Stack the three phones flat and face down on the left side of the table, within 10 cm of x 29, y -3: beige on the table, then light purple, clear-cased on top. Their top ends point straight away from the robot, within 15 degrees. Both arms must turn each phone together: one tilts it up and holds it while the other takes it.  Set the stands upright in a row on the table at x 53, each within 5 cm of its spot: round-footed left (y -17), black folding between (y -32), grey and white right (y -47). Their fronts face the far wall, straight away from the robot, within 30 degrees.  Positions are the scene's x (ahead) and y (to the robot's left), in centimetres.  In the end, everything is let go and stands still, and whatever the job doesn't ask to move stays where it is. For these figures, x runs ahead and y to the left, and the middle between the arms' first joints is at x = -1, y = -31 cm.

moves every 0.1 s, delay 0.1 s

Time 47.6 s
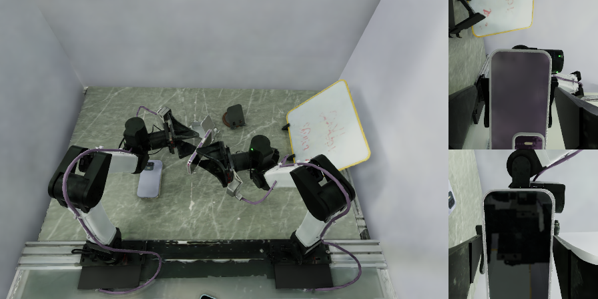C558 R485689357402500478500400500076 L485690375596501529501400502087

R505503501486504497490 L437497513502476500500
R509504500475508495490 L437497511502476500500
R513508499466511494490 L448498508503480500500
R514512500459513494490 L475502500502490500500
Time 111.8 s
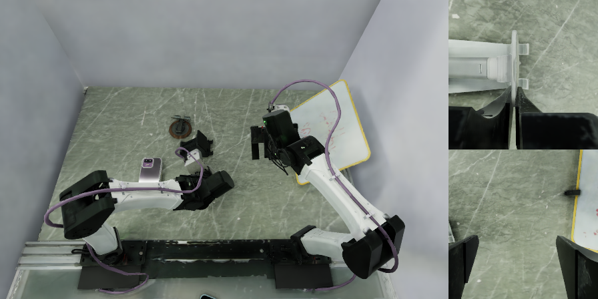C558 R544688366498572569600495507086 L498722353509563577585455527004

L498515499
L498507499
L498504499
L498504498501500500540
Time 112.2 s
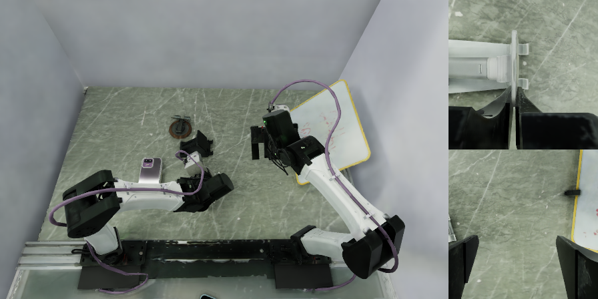C558 R544688366498572569600495507086 L498723353509563577585455526004

L498504498501500500540
L498504498500500500534
L498504498
L498505498
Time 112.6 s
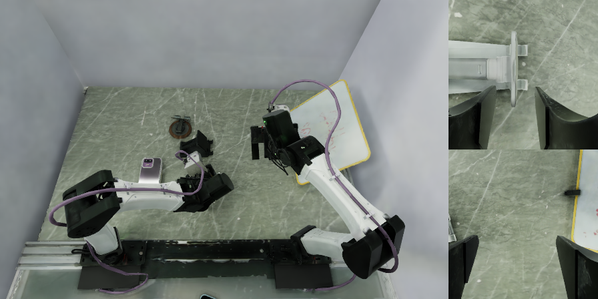C558 R544688366498572569600495507086 L498723353509562578585455527043

L498505498
L498505498
L497504497
L499502498
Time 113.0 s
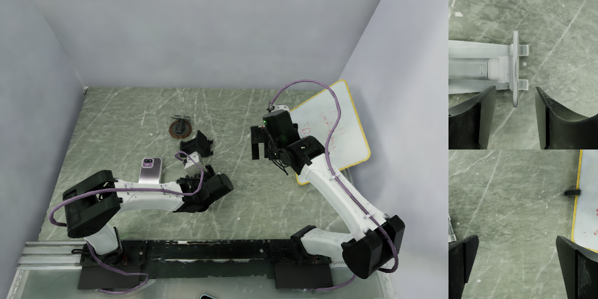C558 R544688366498572569600495507086 L498723353509562578585455527043

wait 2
L497499496500500501500
L494498492500499502500
L492492485
L489486480499499504500
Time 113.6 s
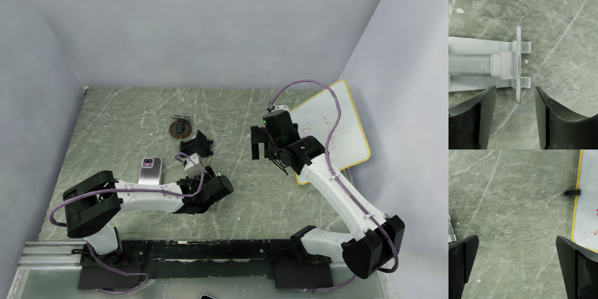C558 R544688366498572569600495507086 L498724351509563577585455526043

L490475478500501504500
L492464480501504504500
L499451490503512503500
L503442499505519503500
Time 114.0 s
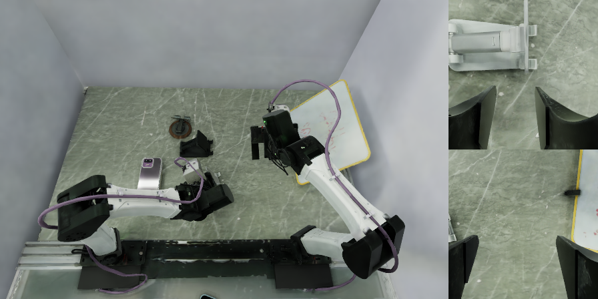C558 R544688366498572569600495507086 L497718344511563577588458523043

L501442511508529505500
L501446517509537506500
L498456526510542506500
L496467527511545507500
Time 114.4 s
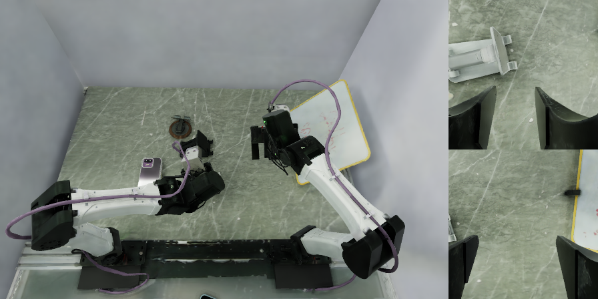C558 R544688366498572569600495507086 L495702349528558577591458498043

L496479526512547508505
L497483526513548507505
R498500497501502498500 L497485526513549506510
R496501493502504495500 L497485526514549505507
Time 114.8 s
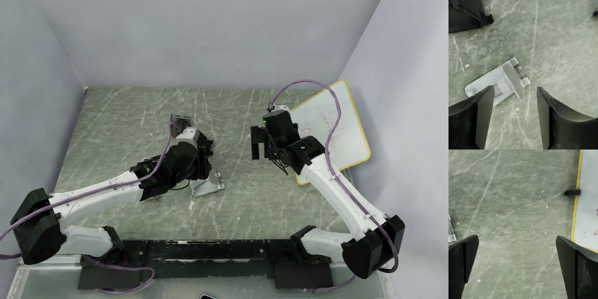C558 R544688366498572569600495508086 L489700361547557568588468466049

R483503485503503491500 L497487527515549504512
R474505478503503488500 L498490528515549503508
R463510471503502485491 L498492531515549502513
R457514468503502483491 L496491532516549501508
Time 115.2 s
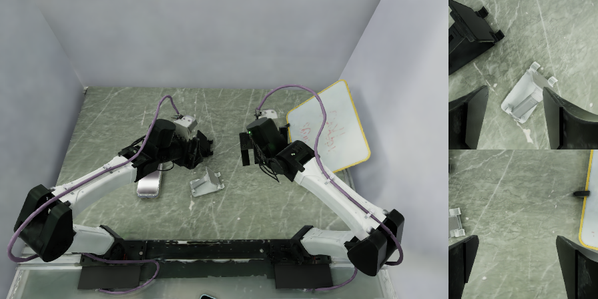C558 R532689359498570571598488515084 L482702372563557552574477436063

R452514468505501482480 L495494530516549501514
R449512470507500483486 L493500526514549502509
R448517472508500485477 L492507522513548502513
R448522473508499486486 L491511519512547502508
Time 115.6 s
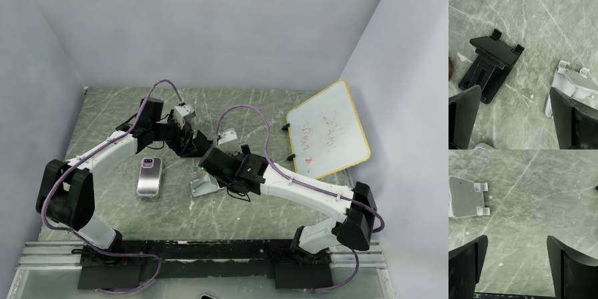C558 R511696347501569572593472525062 L477705385575557533546489412078

R455532480508499488483 L493516516511543501508
R461538486507498490492 L496518515510539500500
R478536500507500492494 L506519509507530498500
R487530511506501495500 L513517505504522496500
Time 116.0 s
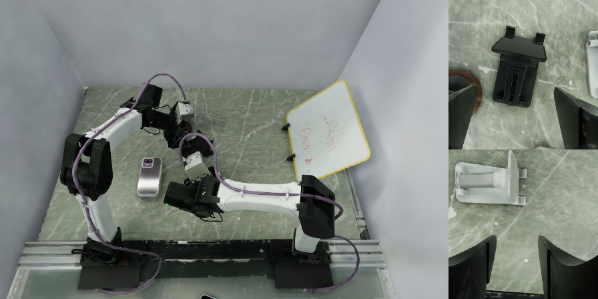C558 R497710339505568573586460531045 L474714395578562513516500401086

R498517517506503497500 L517509497501514494500
R507511518505503496500 L517500495500509493500
R513507514505503494500 L517492494500507492500
R514505513504503493500 L515489495500506492500
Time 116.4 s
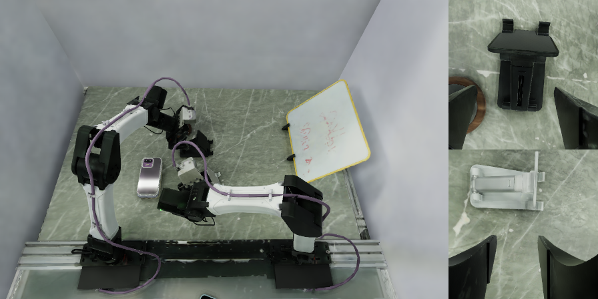C558 R493715340503567574588462530045 L476720395577563507509500400086

R513503511504502493500 L512489497500505492500
R513502510504502493500 L510488498500505492500
R513502510504502493500 L510488498500505492500
R514503509504502492500 L510488498500505492500
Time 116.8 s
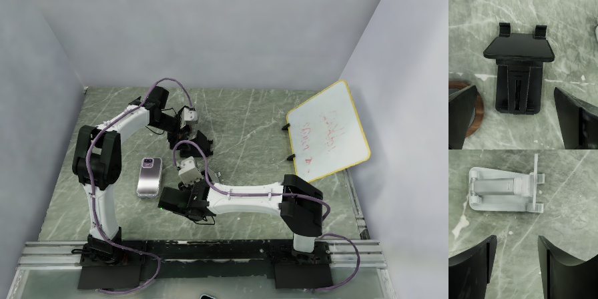C558 R493715341503566575588462530045 L476719395577563507508501400086

R513502508503502493500 L509489498500505492500
R510502505502502494500 L507492497499504493500
R507501502501501496500 L505496496498503495500
R504500500 L502498496498501497500
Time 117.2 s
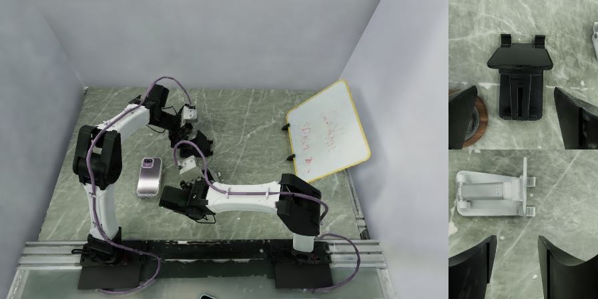C558 R496716343508564577586457527045 L479717395581558504504502400086

R502499499 L500500497
L498500498
L498501499
L498501499
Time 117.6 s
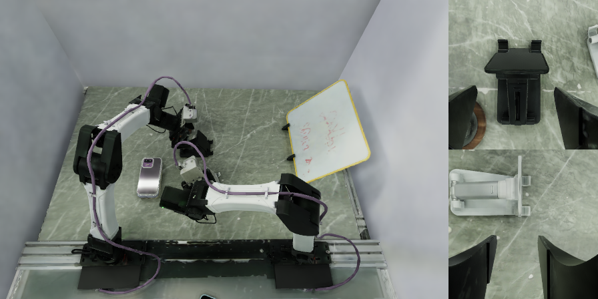C558 R497715343509563577585455527045 L479716395582557503503501400086

L499501499
hold
hold
L498501499
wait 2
R496502503500499502500
R494504507
R495509515500498502500
R496514522
R499518524
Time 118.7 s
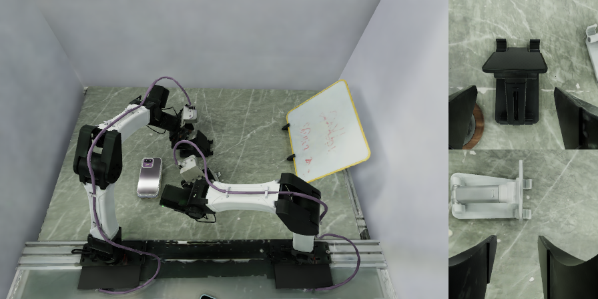C558 R497717346509563577586456526045 L479717394582557503503500400086

R499519523
R497517516499499501500
R497515510
R495511505
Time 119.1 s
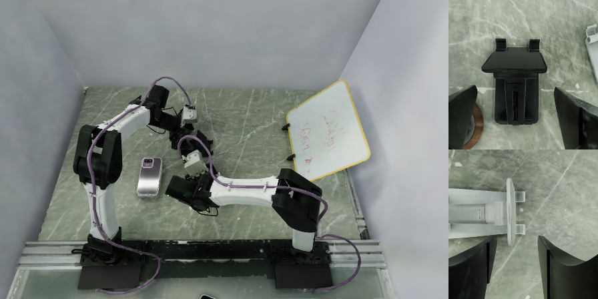C558 R499720352510562578586455525045 L479717394582557503504500400086

R495508502
R495506501
R496506501
R496506501
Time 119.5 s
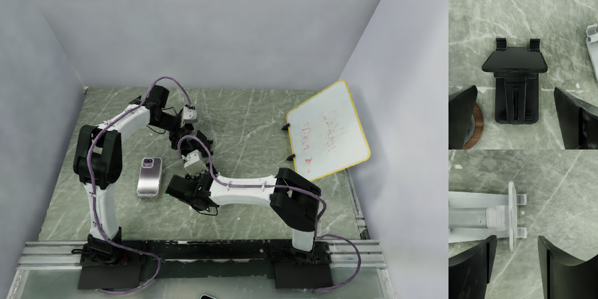C558 R499721352510562578586455525045 L479717394582557503504500400086

R496506500
R497506500498499501460 L504500502
R498505500499499500460 L508502504501499500500
R499503500499500500467 L515507505
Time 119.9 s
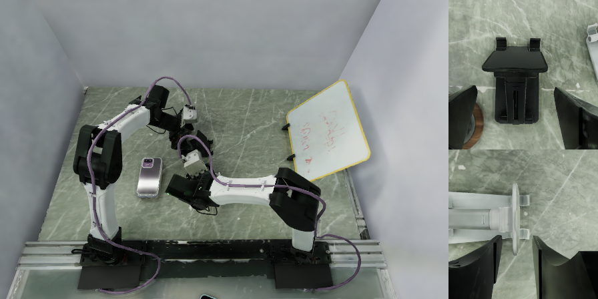C558 R498722353509563577586456527004 L479717394582558503504499400086

L522512507
L527517505
L528521504
L521524503500500500500
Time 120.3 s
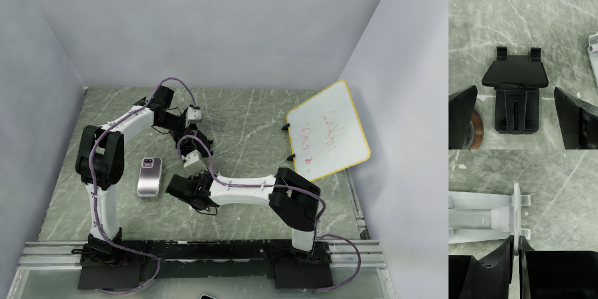C558 R498722353508563577586456527004 L485718394582557504505501400086

L515523503499500500500
R502497499499500498497 L509519504
R505492498499500497497 L506515505
R506478497498498495497 L505513505
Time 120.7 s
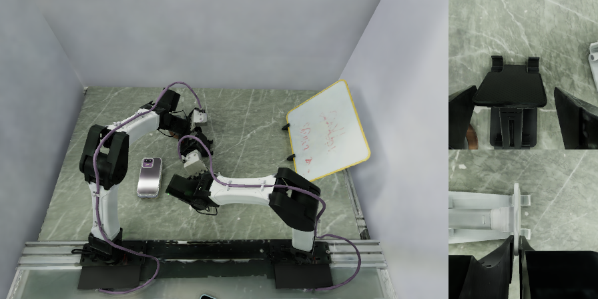C558 R498722353509563577586456527004 L487720394582558504505500400086

R507464496498496495497 L505513504
R509444498498489495497 L505513504
R510425501500483497497 L505513504
R514408512502475501497 L504512503500501500467
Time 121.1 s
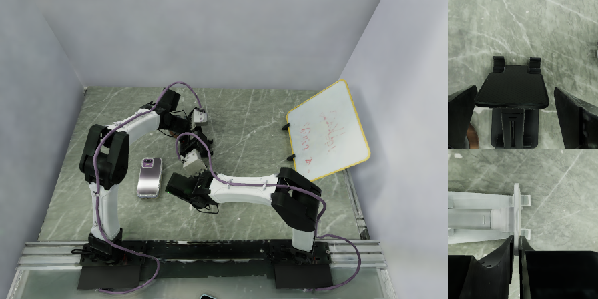C558 R501717351509567573580451535004 L487722394582558504505500400086

R517400521503469504497 L504507502500501500467
R522407534504465505497 L502500502501501500475
R523420542504462504497 L502498501501500500484
R522436548505461503497 L501495500500500500484
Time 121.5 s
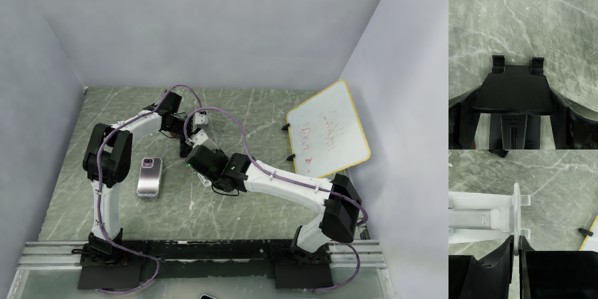C558 R510692360487568572572456554004 L488724394582558503505499400069

R519447551505460503497 L500491498498500501484
R514452553506460505497 L499476499498497501490
R510449555508460507497 L499463501497494502490
R506450560510460509497 L499445510498485501490
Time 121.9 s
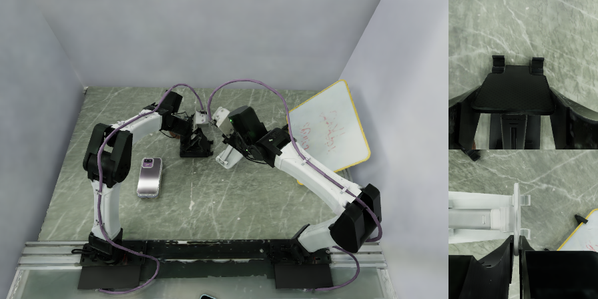C558 R523685377470572563555459573004 L488723394580559503506497400069

R505459563511459508497 L500429519500477499490
R507475566509459506497 L501422528503468498490
R509486565508459505497 L502418535506461497490
R507497566509460505497 L503425542509458496490
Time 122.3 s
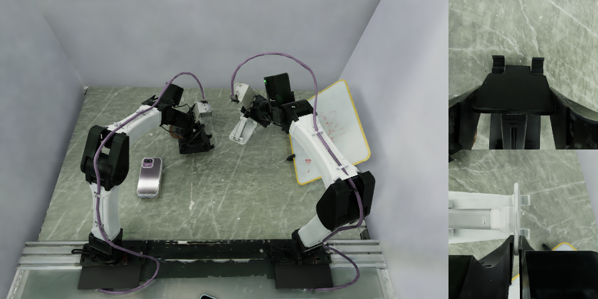C558 R533683401451570552535461585004 L488713399575563519529493405069

R504504565510461505497 L503436546509456496490
R498518559510465505497 L501449548508455496490
R494527554511468505497 L499456549508454497490
R488535542510474505497 L499463551509454497490
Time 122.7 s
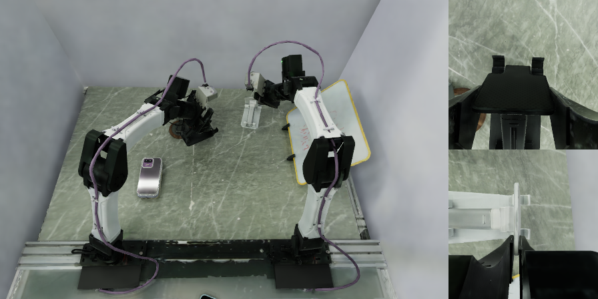C558 R539696425438568538512460591004 L491704409561564546563496422069

R484538534509478505497 L498472552508454497490
R483530523509484505497 L497487551507454498490
R483520517509488505497 L495496548505453498490
R485502511509492506497 L494501545505453498490
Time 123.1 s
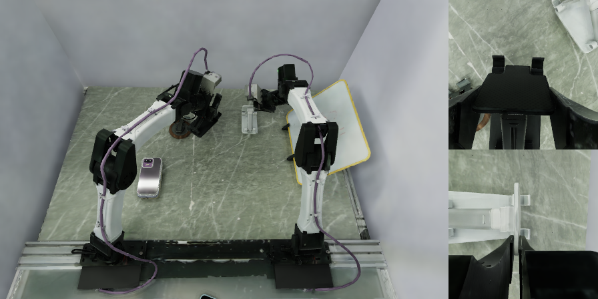C558 R539718432433569528499462593004 L494703421538563568587499451069

R487493505508494506497 L493501542506454498490
R487488501506495506497 L494506536507457498490
R488487500505496505497 L494511532507460498490
R489482501505496505497 L494516523506470498490
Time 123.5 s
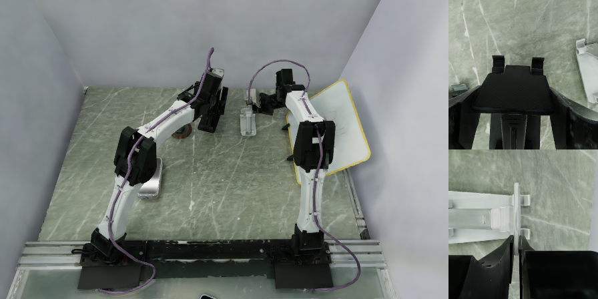C558 R538721433432568528498460592004 L497710432512561578599500485069

R489481501505496505497 L494518517506478499490
R489481500505496505497 L490511509504486500490
R488481500505496505497 L490500508505491500490
R489482500504496505497 L492490508506493499490
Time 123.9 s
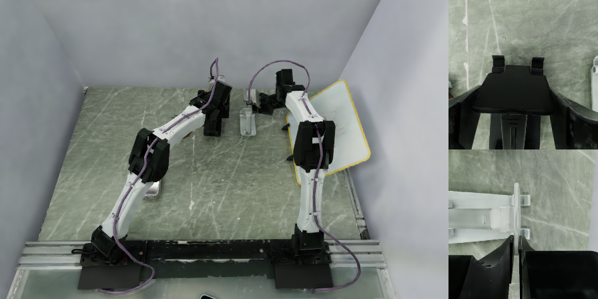C558 R537720433431567528497459591004 L497721433500562578600501499069

R492483500504497504497 L493485508506495499490
R494484500503498502497 L493484508506495499490
R497486501503499501497 L493483508506495499490
R499488501 L494483508506495499490
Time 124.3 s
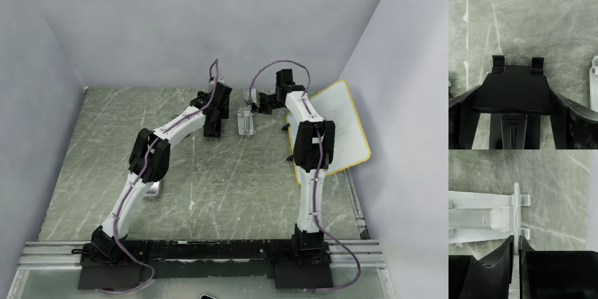C558 R536719433428564527497458591004 L497722433500562578600501500069

R500488501 L493483508506496499490
R500489501 L494484508506496499490
R500492501 L495485506505497499490
R500497501 L496486504503498499490
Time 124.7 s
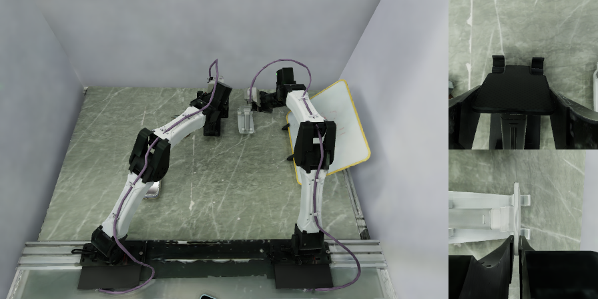C558 R536716433428563529497456590004 L496721435497560580600501502069

R501502501 L498487503
R500503501 L499488501
R500503501 L500488501
R501503501 L501489501
R501503501 L501489500
R501503501 L501489500
R500503500 L501489500
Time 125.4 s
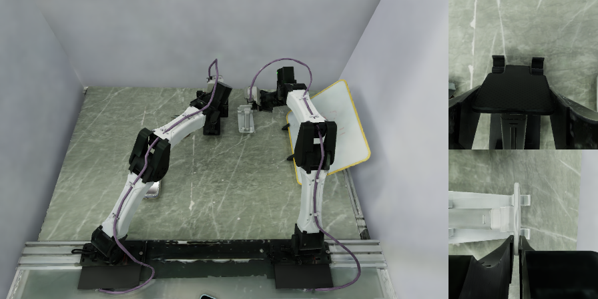C558 R536715434428563529497455589004 L496720435497559581600501503069

R501504500 L501491500
R501505499 L501494500
R501505499
R501505499 L500504499
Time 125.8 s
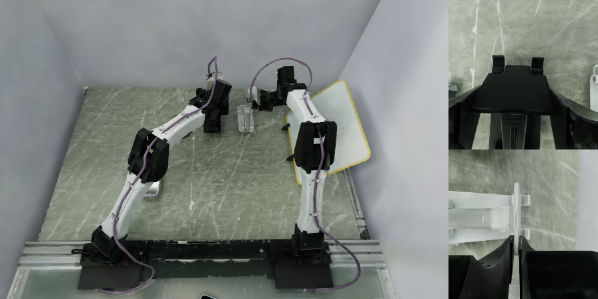C558 R536715434428563529497455589004 L496716436497557582600500503069

R500504499 L499506498
R500504499 L500506498
R500504499 L500505499
R500504499 L500505499
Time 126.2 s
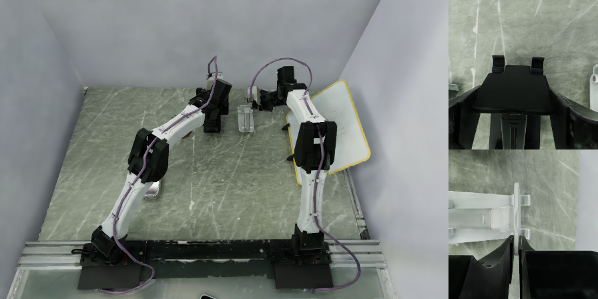C558 R536715434428563529497455589004 L496717435497558581600500503069

R500504500 L500505499
R500504500 L500505499
R500504500 L500505500
R500504500 L500505499
R501503500 L501505499
R500503500 L500505499
R500503500 L500504500
R501502500 L500504500
L500502500
L500502500
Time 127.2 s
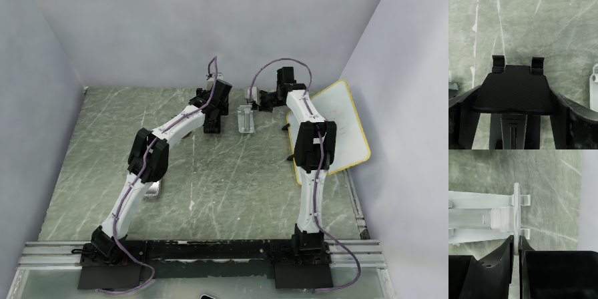C558 R536716434428564529497456590004 L496717435497559581600500503069

hold
hold
hold
hold
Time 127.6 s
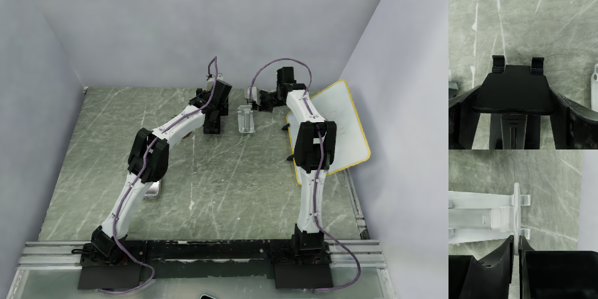C558 R536716434428564529497456590004 L496718435497559581600501503069

R499502502501500500497 L501501503503499499490
R499504504503500501497 L502502505505498498490
R498513504503500501497 L502510504506497498490
R498521504503500501497 L502512504507496498490
R498528500 L500514503507496498490
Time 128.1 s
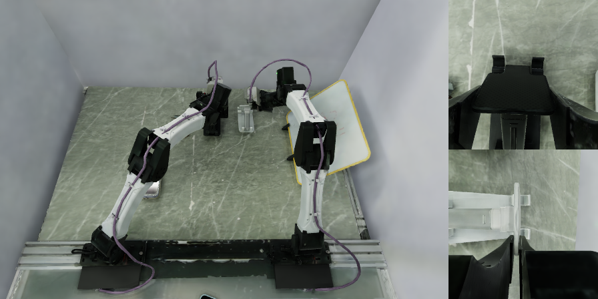C558 R536718434428563530497454589004 L495724435497558581600500504069

R498528499 L499512502506495499490
R498523499500500501497 L498513499503497500490
R498518498499500501496 L499517497500498502490
R498512498 L499510496
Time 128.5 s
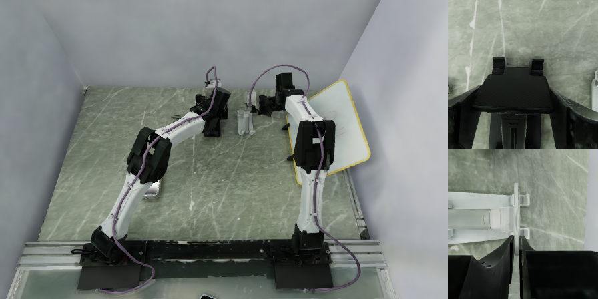C558 R536722434428563530497454589004 L495724436496553584600498506070

R498505498 L500504496498499502490
R498505498499499500540 L500504496498499502518
R499505498499499500540 L500504496498499502518
R498506498499499500534 L499504496498499502517
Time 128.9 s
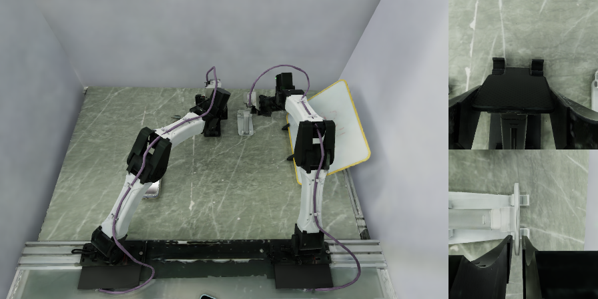C558 R536722434428563530497454589040 L495724436496553584600498507085

R498506498 L500504496498499502500
R498505498 L500504496
R498506498 L500503497
R499505498 L500503498
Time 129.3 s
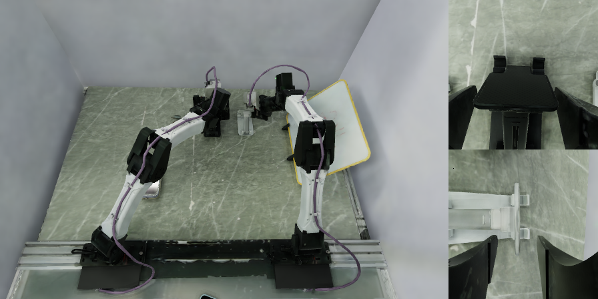C558 R536722434428563530497454589043 L495724435495554584600498507086

R499504498 L500502497
R499502499 L499500496
R501499496 L499496491
R504497493499499501500 L499492486
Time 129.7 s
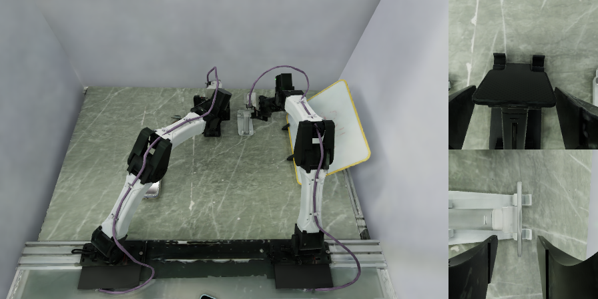C558 R536723434428563529497455589043 L495724434494555584600499508086

R511490490 L499488481
R518484486497500501500 L499482478
R523474486497503501500 L499475479
R527462488498506502500 L498474479
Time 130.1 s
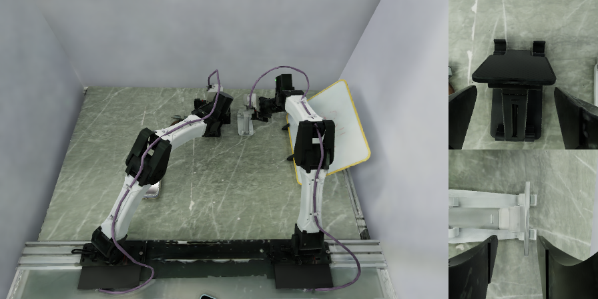C558 R537724431428564526495458591043 L496723428494556583600501507086

R525447489499514502500 L497477479
R520435488499522503500 L496481478500499500500
R514434474496531504500 L496483478
R514439466493538504500 L495482480498499501500
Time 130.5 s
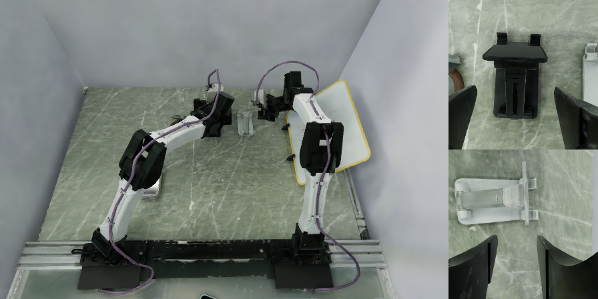C558 R543713427431564533509462592043 L496716423494555584600500507086

R514449455491542504511 L489475483498500501500
R511455450490543504511 L483469485
R511461446490544504520 L471463486498500501500
R513464444489545503513 L462461486
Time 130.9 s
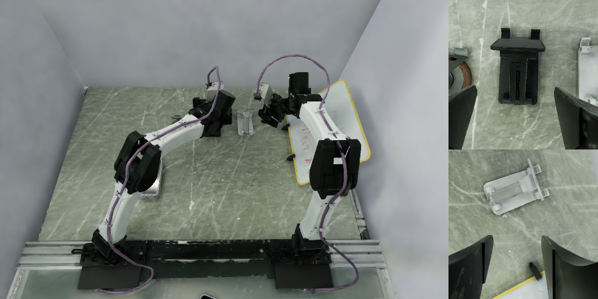C558 R545700410444568547540473587057 L495708419495555583600500507086

R514466447490545503522 L452466484496501501500
R515469446490545503514 L445472485495501501500
R514476450490542503517 L441480484494502502500
R513482455490539503508 L443485482494503503500
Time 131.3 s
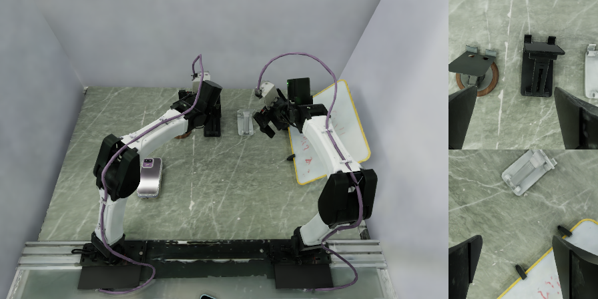C558 R546689394461571559569480570080 L480695415493555583599498510086

R510488470493529502507 L445489480493505503500
R508493481496521502500 L447490479493505502500
R508496490499514501500 L447491479493505502500
R507494495501511501500 L446492479493505502500
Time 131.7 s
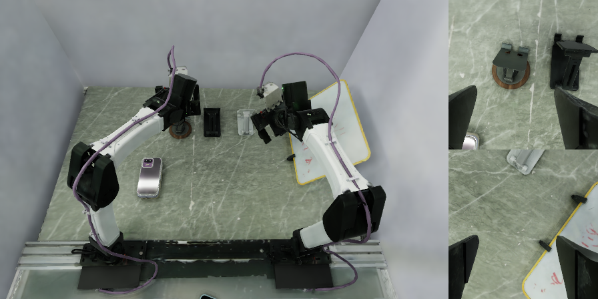C558 R546687387471575560581485557086 L463688410492558581599499511086

R506493497502508500500 L447494479493506502500
R506492498503506500500 L447496479493506502500
R506492498503505500500 L448498478493506502500
R505492499504505500500 L449499478493507502500
